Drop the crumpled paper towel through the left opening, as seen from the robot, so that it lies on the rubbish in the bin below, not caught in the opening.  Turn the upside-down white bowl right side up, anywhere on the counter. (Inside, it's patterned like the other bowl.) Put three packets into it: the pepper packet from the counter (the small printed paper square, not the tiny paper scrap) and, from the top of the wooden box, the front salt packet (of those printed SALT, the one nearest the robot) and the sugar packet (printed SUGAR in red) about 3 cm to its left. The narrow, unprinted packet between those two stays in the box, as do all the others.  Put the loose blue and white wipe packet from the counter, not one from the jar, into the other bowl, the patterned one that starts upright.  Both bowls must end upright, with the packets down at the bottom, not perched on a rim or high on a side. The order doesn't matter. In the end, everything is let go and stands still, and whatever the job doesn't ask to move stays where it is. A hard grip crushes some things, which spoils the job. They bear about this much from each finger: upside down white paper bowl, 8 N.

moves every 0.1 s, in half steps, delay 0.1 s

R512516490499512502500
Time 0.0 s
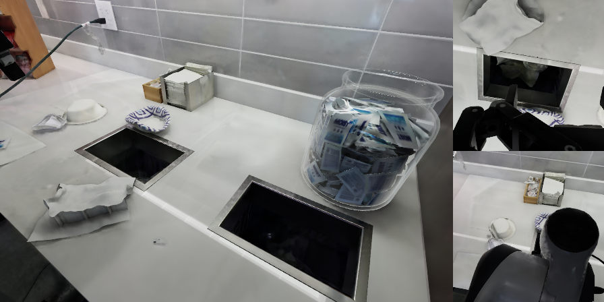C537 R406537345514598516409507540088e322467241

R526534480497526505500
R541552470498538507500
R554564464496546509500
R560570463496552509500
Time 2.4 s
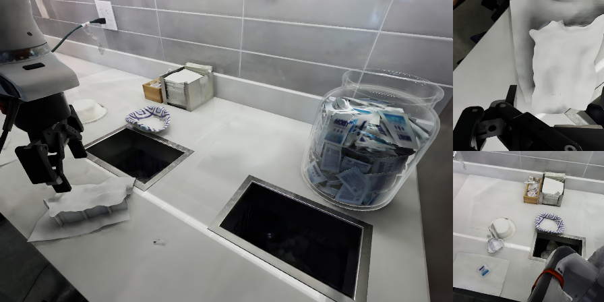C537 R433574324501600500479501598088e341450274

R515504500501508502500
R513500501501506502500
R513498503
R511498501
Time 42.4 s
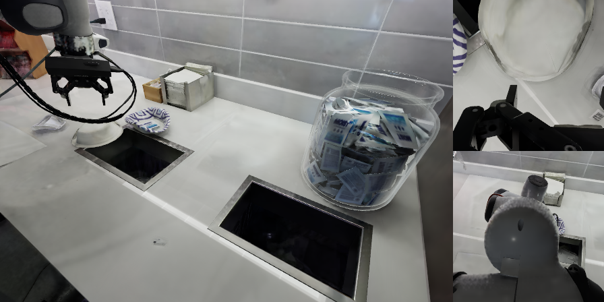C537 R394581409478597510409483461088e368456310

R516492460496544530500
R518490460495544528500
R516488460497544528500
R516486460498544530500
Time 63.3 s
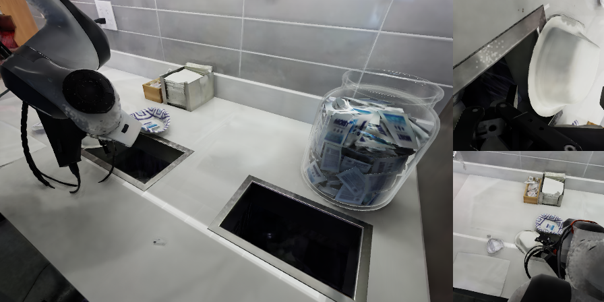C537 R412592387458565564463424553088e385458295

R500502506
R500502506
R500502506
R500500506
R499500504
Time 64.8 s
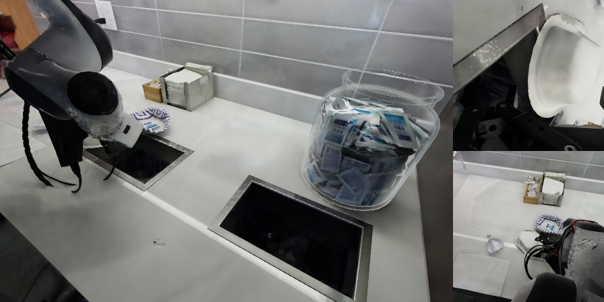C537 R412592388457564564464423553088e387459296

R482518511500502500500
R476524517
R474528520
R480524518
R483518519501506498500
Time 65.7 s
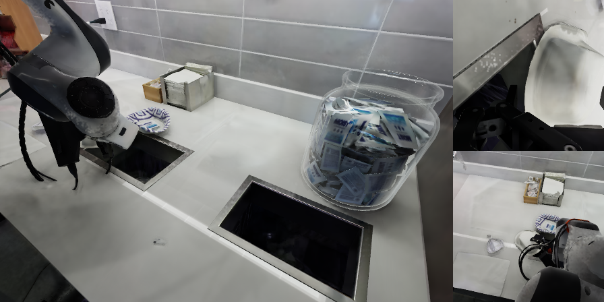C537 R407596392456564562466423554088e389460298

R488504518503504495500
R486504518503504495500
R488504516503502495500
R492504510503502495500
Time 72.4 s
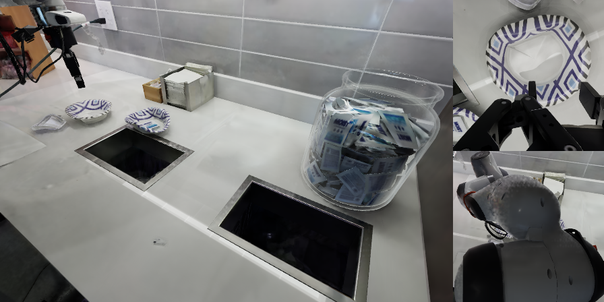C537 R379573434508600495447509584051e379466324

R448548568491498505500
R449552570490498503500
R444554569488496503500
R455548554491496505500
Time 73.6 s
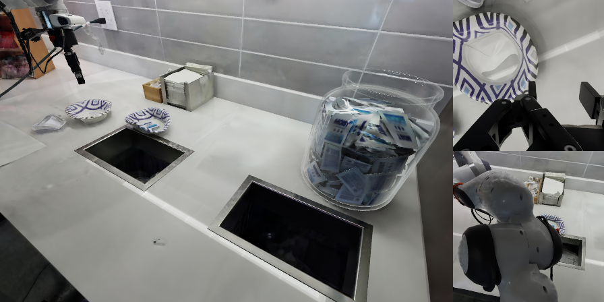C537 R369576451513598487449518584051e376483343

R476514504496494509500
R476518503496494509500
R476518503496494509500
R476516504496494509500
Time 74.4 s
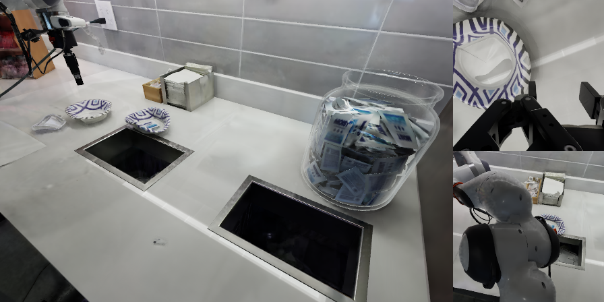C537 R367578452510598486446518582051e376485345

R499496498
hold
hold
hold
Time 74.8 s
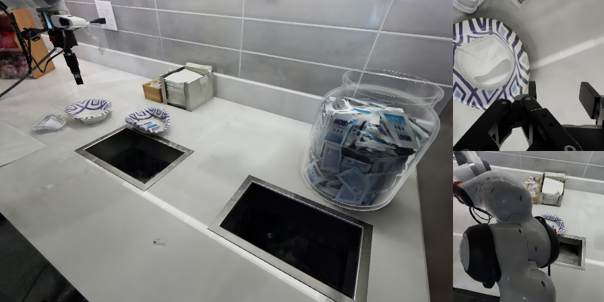C537 R366578452509598485446517582051e376485345

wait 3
R492502479504488501491
R483504459507476502491
R473506439510464506492
R469506419514456506500
R472504406516454506500
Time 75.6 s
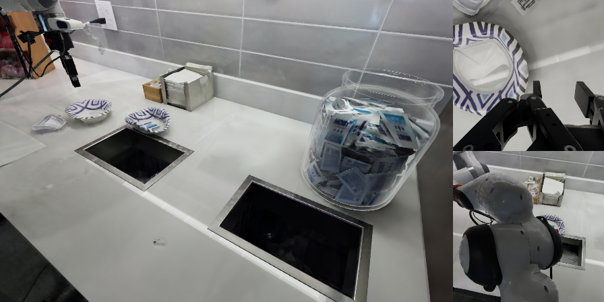C537 R363580449508599488437514576042e376481342

R474504397516452504500
R473504393515450502500
R471506394515450502500
R481502416513464501500
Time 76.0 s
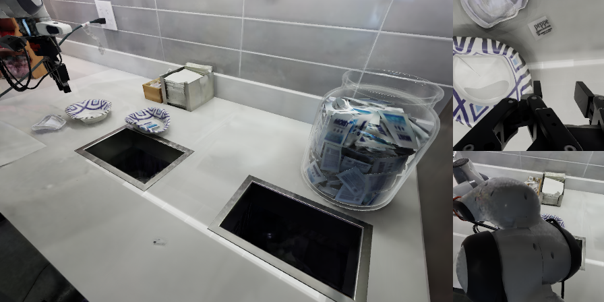C537 R357581439505600496420506559041e378472332

R485506423512468499500
R488510435512470499500
R485512440513470501500
R489508451510476499500
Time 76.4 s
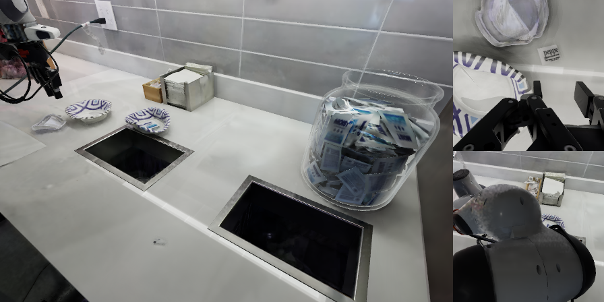C537 R354583430503600501411503546041e376465324

R494512462508482500500
R497512474508488498500
R497514482506490500500
R498516486506490500500
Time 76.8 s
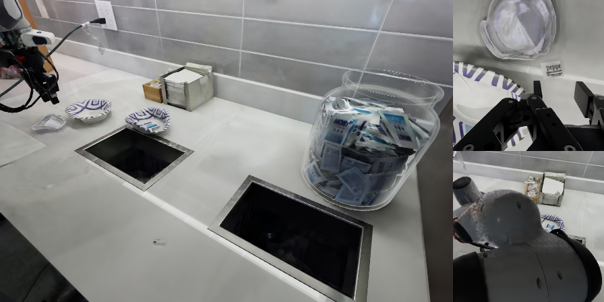C537 R353585426503600503408501538041e375463321

R501516489508490500500
R500518492508490498500
R502518493508492498500
R503514495508492498500
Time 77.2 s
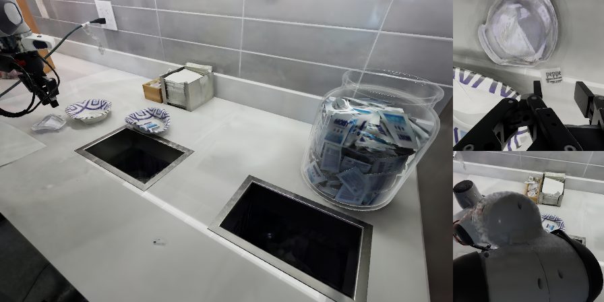C537 R353587424501600504407500536041e375463321

R502508499508494498500
R502506501507494496500
R502504501507494496500
R502504501507494496500
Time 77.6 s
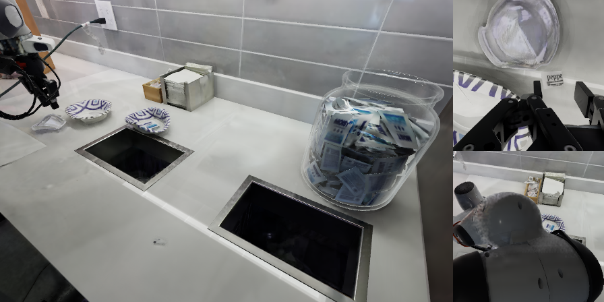C537 R353588424501600504406500535041e376463321

R502504501507494496500
R502502499505496496500
hold
R503498497
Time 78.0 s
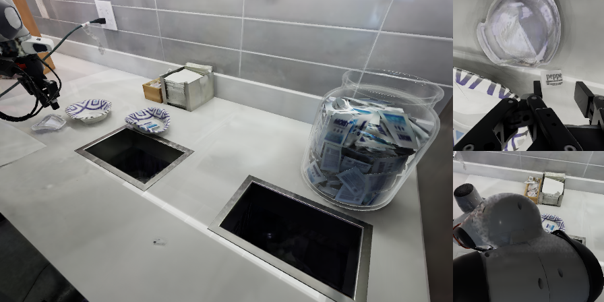C537 R352589424502600506405500533041e376463321

R504496499
R501496498
R499494498
R499496498
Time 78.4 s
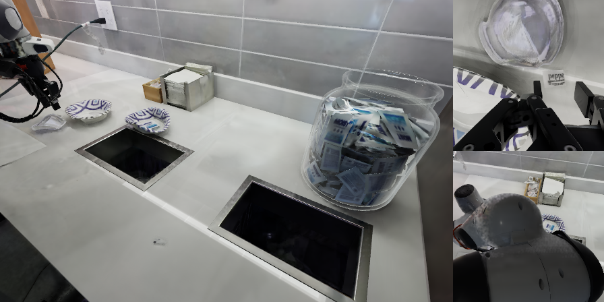C537 R353589424502600507405500532041e376463321

R498496499
hold
hold
hold
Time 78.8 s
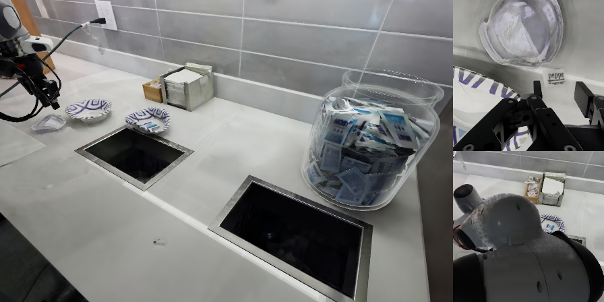C537 R353589424503600507406501533041e375463320

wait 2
R498518501499502502500
R498530501
R496536501
R495542504
R492542508499502502500
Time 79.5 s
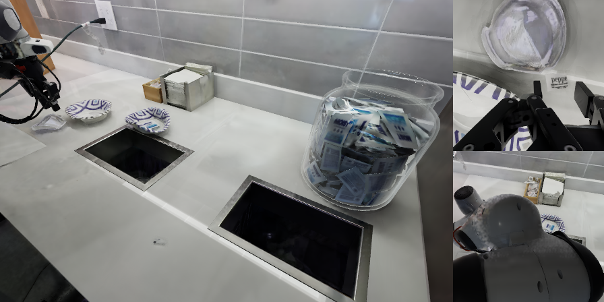C537 R354590423504600507406501534041e375463321

R489542511
R489536511
R489532513
R492532515
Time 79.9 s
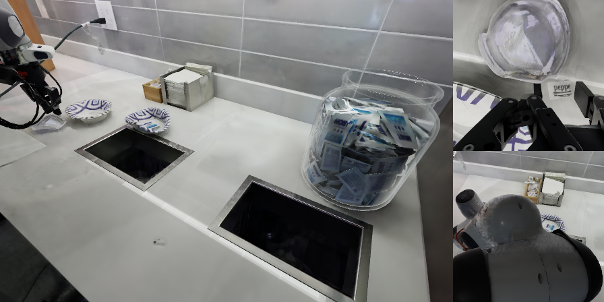C537 R353594422504600506406502535041e376464322

R492534515
R492530515
R490526515
R492520515
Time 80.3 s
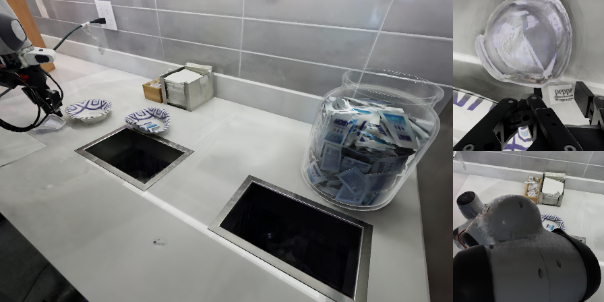C537 R353596422504600506406502535041e377465324

R492518515
R492516517
R492516517
R492514515
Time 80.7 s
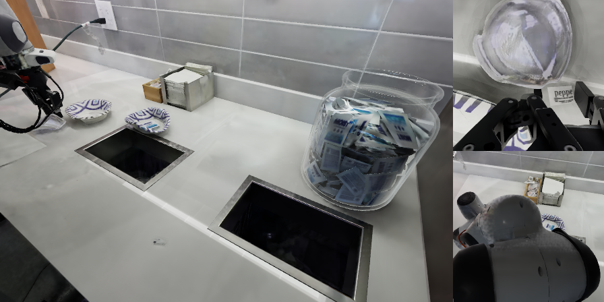C537 R353597422504600506406501535041e377466324

R495510512
R498506507
R501502504
hold
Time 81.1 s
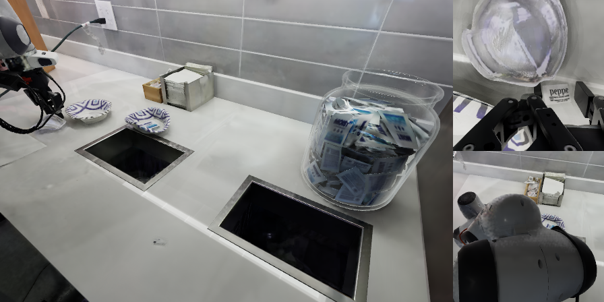C537 R352599424503600506406500535041e378467326

hold
R501500496
R501500496
R501500496
R501500496
R501500496
R501500496
R501500496
R501500496500500500460
R501500496500500500460
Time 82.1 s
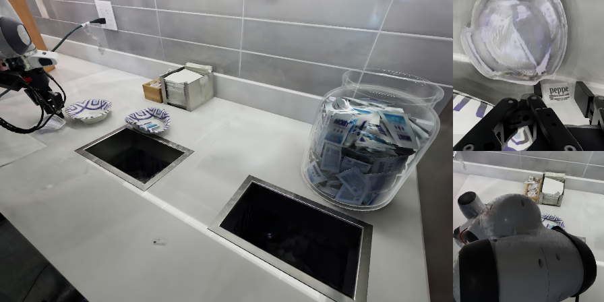C537 R352599424502600506406500535040e378467326

R501502496500500500461
R498504494500500500471
R498504494500500500473
R498504494500500500473
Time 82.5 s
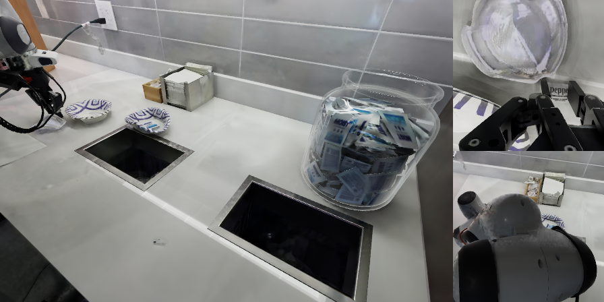C537 R352598425503600507406500535027e378467326

R498504494500500500473
R498504494
R498504494
R498504494
R498504494
R498504494
R498504494
R498504494
R498504494
R498504494
R498504494
R498504494
R498504494
R498504494
R498504494
R498504494
R498504494
R498504494
R498474494498504501490
R498442494498508501490
R515408496497522503490
R535374501496532501490
R568386506498538499490
R586410511498540499490
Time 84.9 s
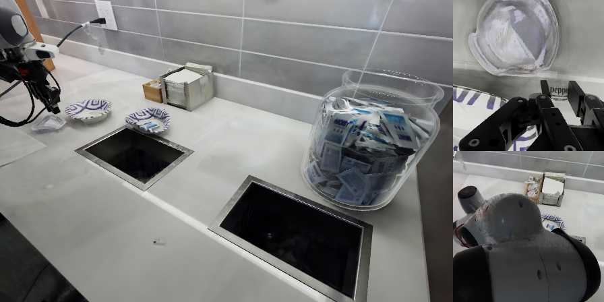C537 R354591424501600505411498545027e376464323

R575440510496534499490
R577462514495536504490
R580472517495540505490
R568476521495536505490
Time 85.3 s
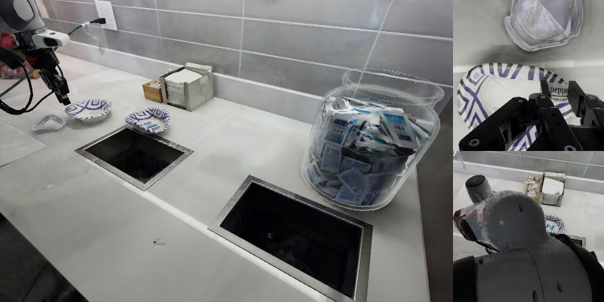C537 R367584425503600504420501560027e374461319

R567490523496538507490
R559502525496538509490
R546508525496534509490
R525520524496526509490
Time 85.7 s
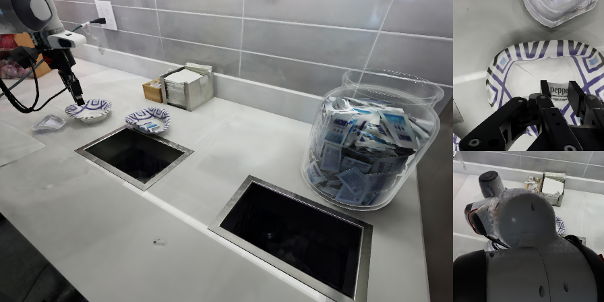C537 R379585425504600502432501573027e377463319

R509524525498518507490
R499524525497514505490
R495514526499510504490
R497510528501508502490
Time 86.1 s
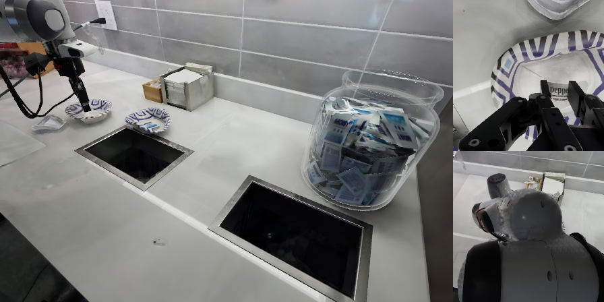C537 R381591425501600499439501579027e380466322

R502506529502506501490
R504504528504506499490
R504504530504504501490
R502506531
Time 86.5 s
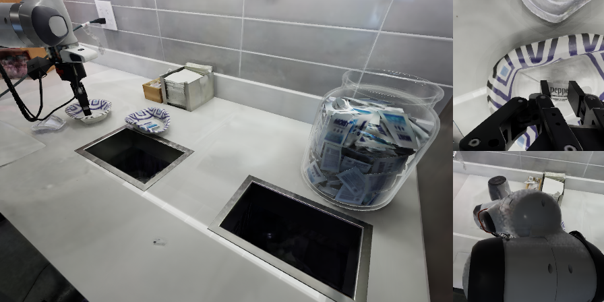C537 R381594425500600498441501581027e381467324

R502506529504504501490
R502502529
R502496529
R504490528
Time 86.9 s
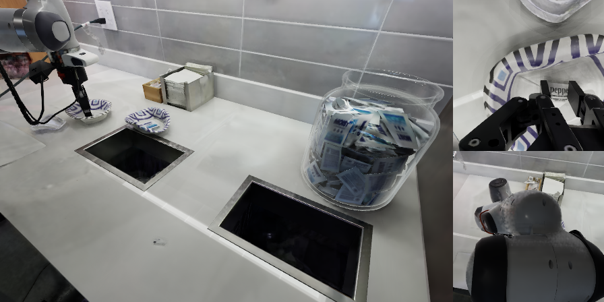C537 R381597425500600498442501582027e382468325

R504488528504502499514
R503490524502502499512
R503492518502502499512
R502496508500500500506
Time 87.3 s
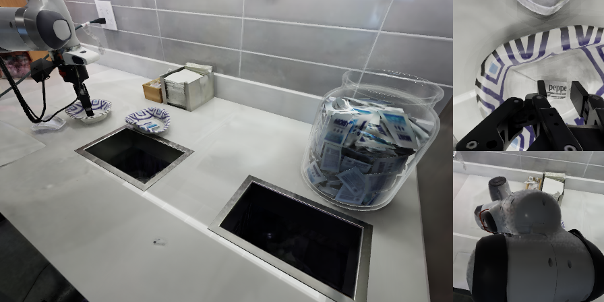C537 R381596428500600500443500582036e382469325

hold
R501500496
R501500496
R501500496
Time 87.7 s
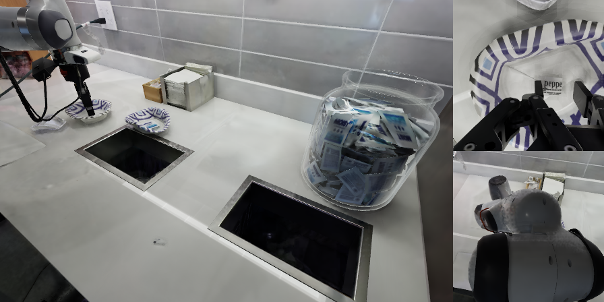C537 R381596429500600501443499582039e383469326

R501498496
R501498496
hold
hold
hold
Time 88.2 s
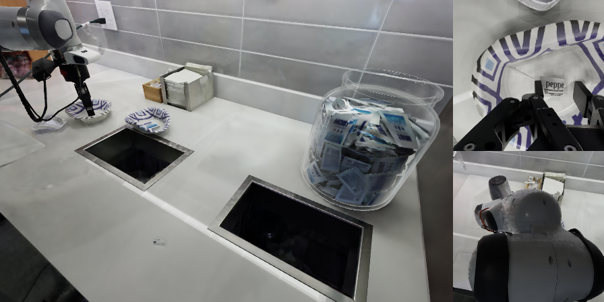C537 R382596429500600500443500582039e382469326

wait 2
R500470500
R500442500501498498500
R519414517505496495484
R538396533508494492484
R555412543510494491486
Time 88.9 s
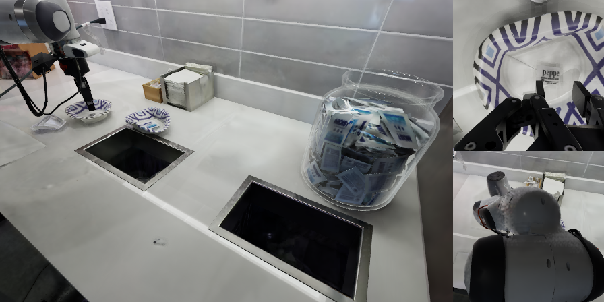C537 R384590431503600501442501582031e381468325

R564440551509494493500
R566468552509494493500
R572486557509492493500
R572496565509492493500
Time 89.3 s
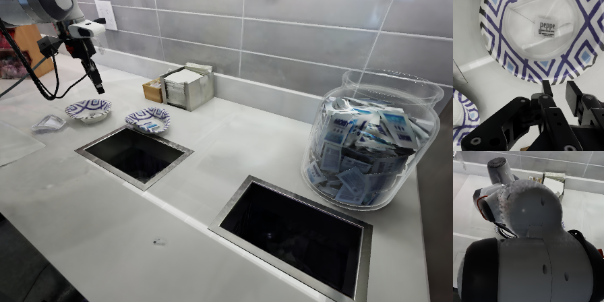C537 R393579438509599507440500580022e380467324

R570500572509492493500
R569502578509492493500
R570500580509490493500
R570500580509490493500
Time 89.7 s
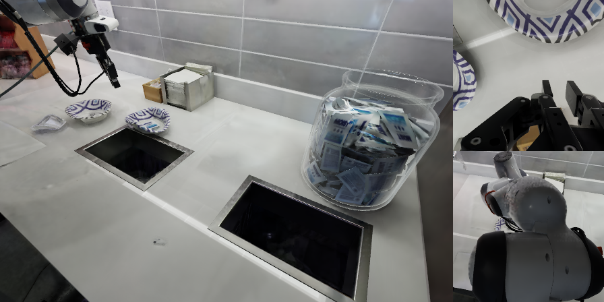C537 R404576447513598511438499578022e383471328

R572500580508492492500
R574502579508492492500
R572504580508492492500
R569508578508492492500
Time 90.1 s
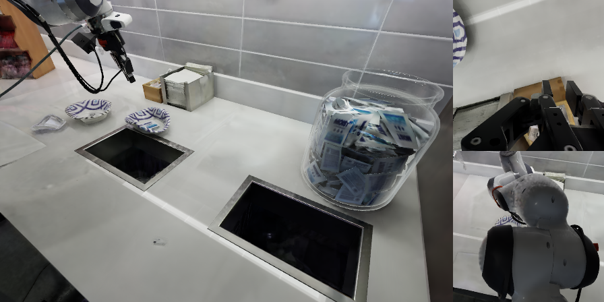C537 R415575457518597516435499576022e386477333

R564510574507492494500
R557512565507492494500
R549512557505494496500
R540510549505494496500
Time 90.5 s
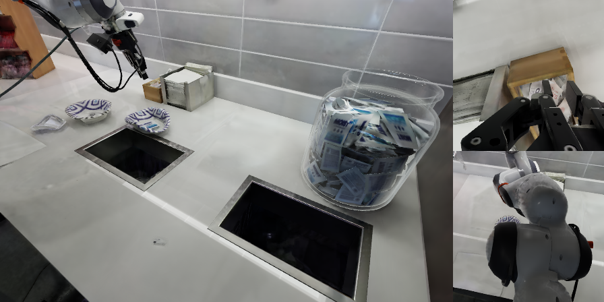C537 R424575465521596520433500574022e388483338

R529508536503496497500
R523512529503496497500
R519514524
R517516522
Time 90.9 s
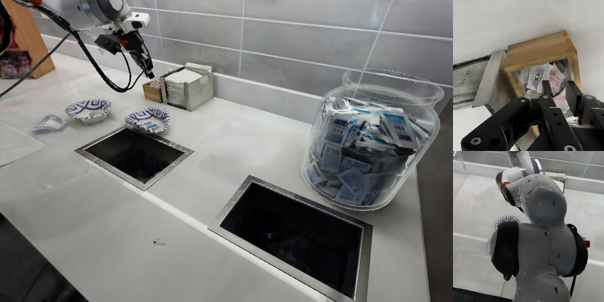C537 R428576469523595522432499573023e389488341

R518518522503496497500
R518518522503496497500
R518518522503496497500
R517514522504496499500
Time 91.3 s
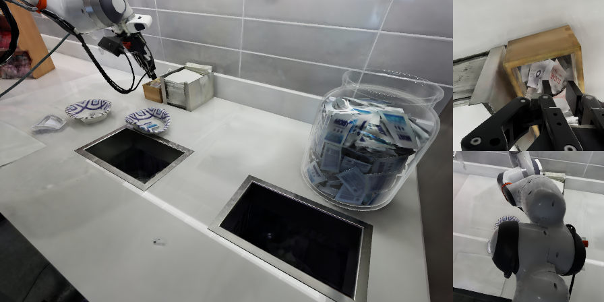C537 R429577471524595522432500573023e389490342

R512512520504496499500
R509508516
R508508514
R506506513
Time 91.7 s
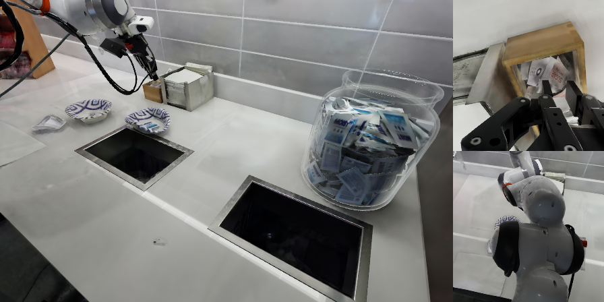C537 R430578472524594522431500573023e389492343

R508506512
R505506511
R505504509
R502502508
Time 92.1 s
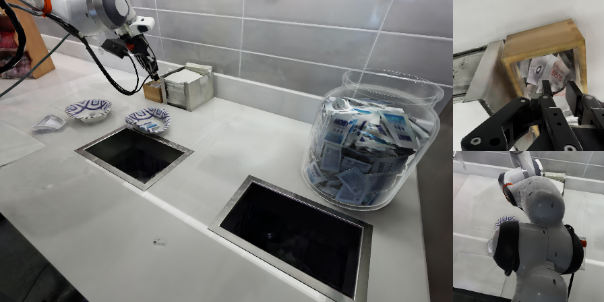C537 R431579473524594523431500572023e389492344

hold
hold
hold
hold
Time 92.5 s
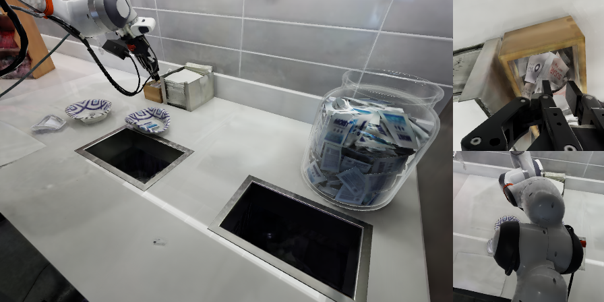C537 R431579474524594524430499572023e390493344

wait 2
R498508501500498500500
R499514502
R499516504500496500500
R499520504
R499522504
R499516504
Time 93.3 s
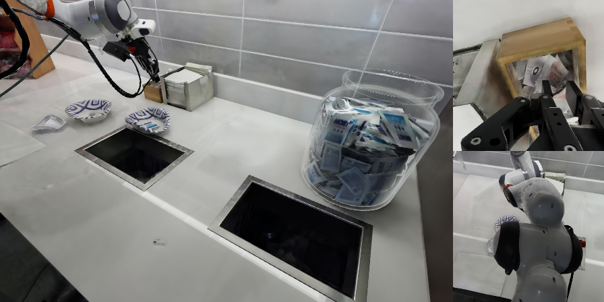C537 R431581474524594524429499571023e390494344

R501514504
R501514504
R502510501
R502508501
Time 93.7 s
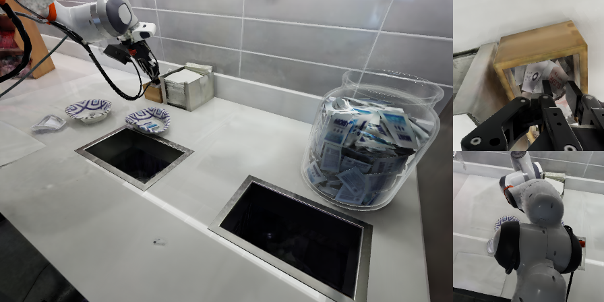C537 R431583474523594524429499570023e390495345

R501506502
R501506502
R501506502
R501506502
R501506502
R500504500
R500504500
R500504500
R500504500
R500504500
R500504500
R499504498
R499504498
R499504498500500500477
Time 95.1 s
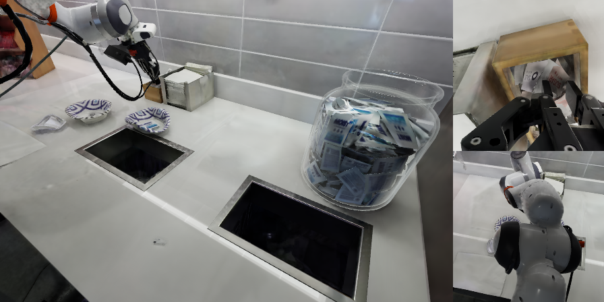C537 R431583475524594525429499570023e390495345

R499504498500500500477
R499506498500500500480
R499506496500500500484
R499506496500500500484
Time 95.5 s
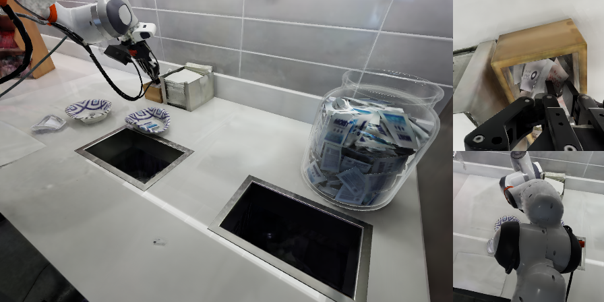C537 R431583475524594525429499570016e390495345

R499506496500500500484
R499506496
R499506496
R499506496
R499506496
R499506496
R499506496
R499506496
R499506496
R499506496
R499506496
R499506496
R499506496
R499506496
R499506496
R499506496
R499506496
R499506496
R500494500
R502484501502500499490
R497460497
R491438490
R467438472501504502490
R444440449499508502490
R425450430495510505490
R412460414493512506490
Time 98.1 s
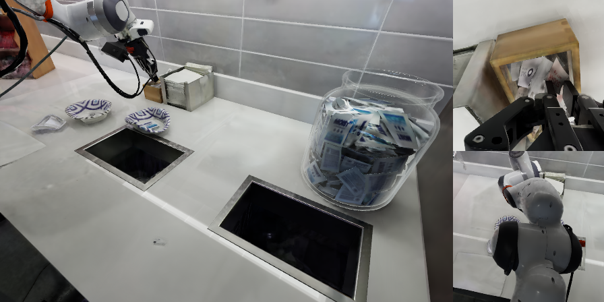C537 R429580474524594525430499571016e389492344

R409466405494514508490
R408470401494514508490
R409474396496514507490
R411476396495514505490
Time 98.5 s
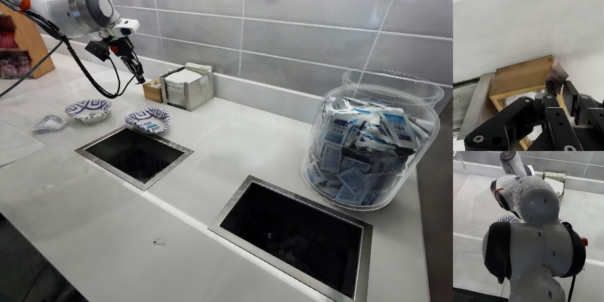C537 R417580466523595522433499574016e385483339

R412478393495516505490
R412478393495516505490
R413480395495516505490
R414480397495516505490
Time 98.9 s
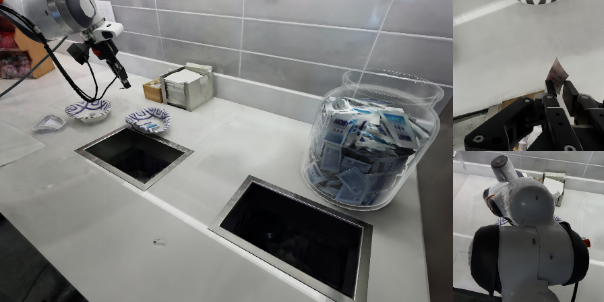C537 R406582456522596519438499578016e381475334

R414482397495516505490
R414482397497516505490
R416482399497516503490
R418492400497516503490
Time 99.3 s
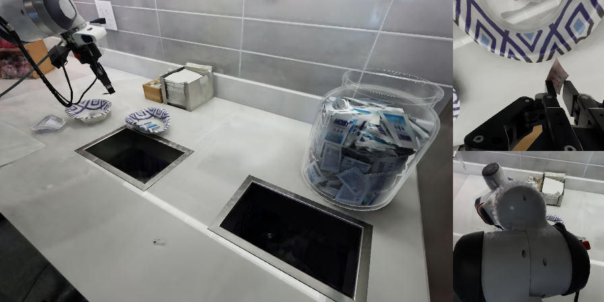C537 R394583446520597515442499582016e376469330

R426500406497514503490
R440502419497512503490
R460510436499510502490
R476512451499510502490
